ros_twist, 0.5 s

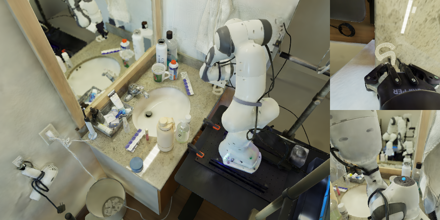R 290 -411 19, 1 -17 -98, 100 9 0, 26. Camera -1 673 1193, 32 -50 -81, -84 -54 0

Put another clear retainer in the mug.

twist: {linear: {x: 0.000, y: -0.001, z: -0.002}, angular: {x: 0.00, y: 0.00, z: 0.00}}
gripper: {position: 0.027}
